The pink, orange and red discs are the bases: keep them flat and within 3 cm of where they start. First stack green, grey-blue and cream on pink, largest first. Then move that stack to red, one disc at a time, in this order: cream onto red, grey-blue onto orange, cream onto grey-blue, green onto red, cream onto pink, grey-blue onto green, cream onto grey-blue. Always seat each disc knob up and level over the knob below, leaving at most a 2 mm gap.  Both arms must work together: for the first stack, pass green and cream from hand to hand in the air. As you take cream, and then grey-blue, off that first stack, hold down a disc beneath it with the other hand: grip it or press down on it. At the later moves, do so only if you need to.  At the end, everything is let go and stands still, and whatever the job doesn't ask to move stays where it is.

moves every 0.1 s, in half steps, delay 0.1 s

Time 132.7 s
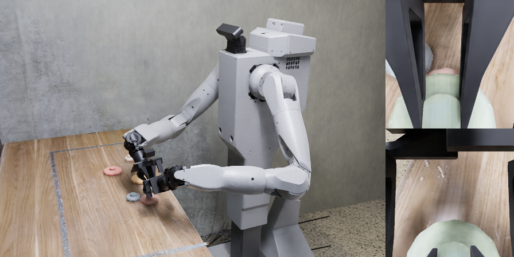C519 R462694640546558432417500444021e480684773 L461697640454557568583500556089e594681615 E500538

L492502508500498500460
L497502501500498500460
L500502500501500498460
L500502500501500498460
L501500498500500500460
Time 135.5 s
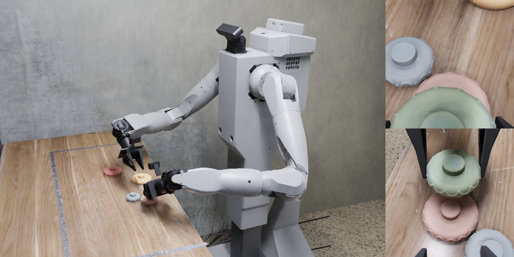C519 R445689664546558433417500444034e475680791 L459703643452557567582500558065e592684617 E500538

R489494515
R489494515
R492496509
R496496505
hold
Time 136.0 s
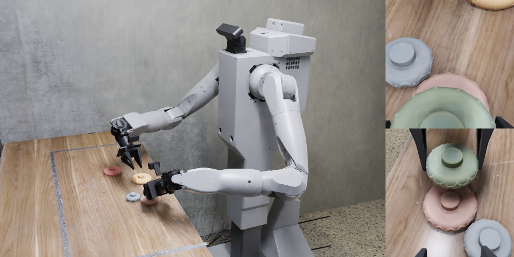C519 R443688666546558433417501444034e474680793 L459703643453557567582500557065e592684618 E500538

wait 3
R496500516 L493508510
R493502527499504502500 L489514521
R488506549500510500500 L485518531
R484512563500512500500 L482516532
R485524576503514499500 L484510523
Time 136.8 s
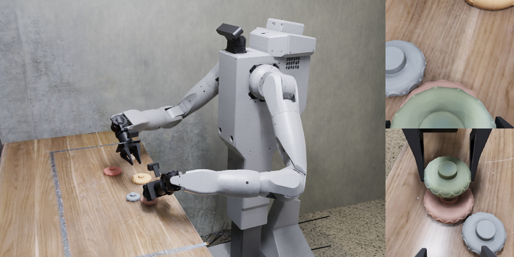C519 R441686672543557430416498446034e475680798 L457707648453557568582500557065e591685620 E500538

R484526578503514499500 L485506515
R489518556503510499500 L491502507
R489516556503510499500 L494506500
R486514564500512500500 L496510498
R493510552500510500500 L499510497
